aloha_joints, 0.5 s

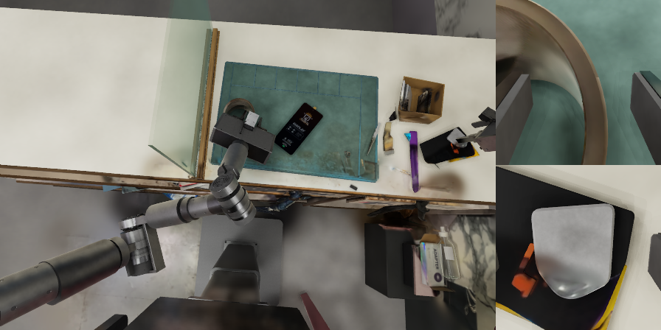R joints 156 -41 -105 -59 50 118 -57, 528 -630 312, 13 12 -98, 72 -70 1, 60. L joints -107 -112 159 -94 33 92 -42, 529 -16 299, 75 -15 -65, -30 -94 -14, 40. Camera 250 -24 997, 20 1 -98, 8 -100 0
[-1.872, -1.954, 2.783, -1.638, 0.582, 1.611, -0.725, 0.50, 2.718, -0.719, -1.833, -1.033, 0.867, 2.058, -0.997, 0.75]

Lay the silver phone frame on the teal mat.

[-1.853, -1.950, 2.850, -1.775, 0.606, 1.706, -0.690, 0.51, 2.625, -0.729, -1.777, -1.039, 0.840, 2.002, -1.005, 0.74]
